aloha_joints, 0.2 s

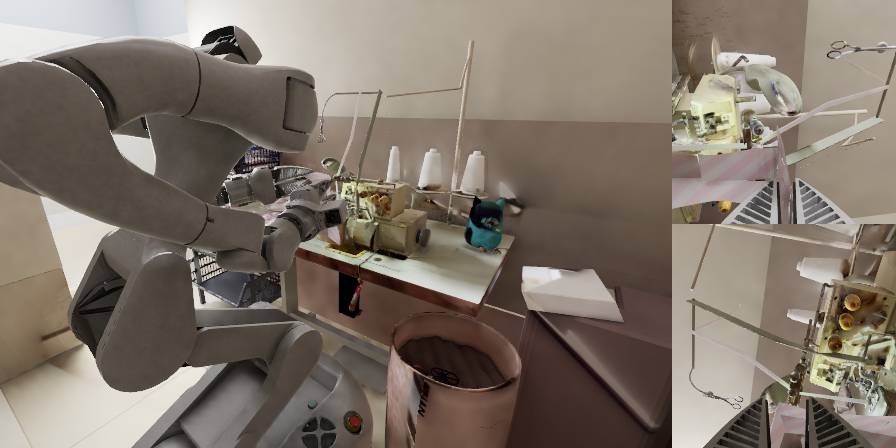R joints -152 0 -3 -157 65 -9 44, 232 -82 235, 92 38 9, 16 -16 -97, 29. L joints 135 18 12 -158 -77 1 -25, 284 43 252, 90 -41 13, -13 2 99, 10. Camera -385 -627 443, 72 61 -34, 65 -76 0
[2.354, 0.320, 0.212, -2.756, -1.340, 0.020, -0.432, 0.09, -2.654, 0.006, -0.054, -2.732, 1.130, -0.153, 0.776, 0.24]

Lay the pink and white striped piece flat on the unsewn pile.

[2.442, 0.370, 0.037, -2.775, -1.496, 0.034, -0.499, 0.05, -2.640, -0.019, 0.128, -2.750, 1.215, -0.171, 0.775, 0.25]
